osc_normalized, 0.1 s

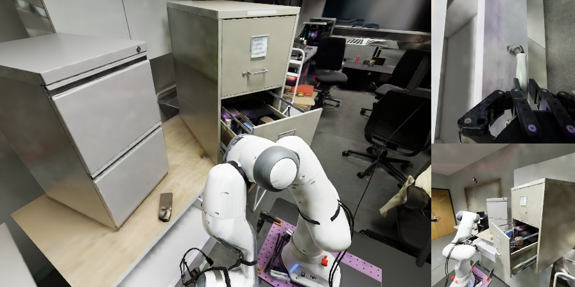R 321 265 -83, 60 -48 -64, -72 3 -69, 21. Camera 72 529 839, 43 -67 -60, -84 -54 0

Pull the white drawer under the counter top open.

[0.002, -0.003, 0.002, 0.000, 0.000, 0.000, 0.25]
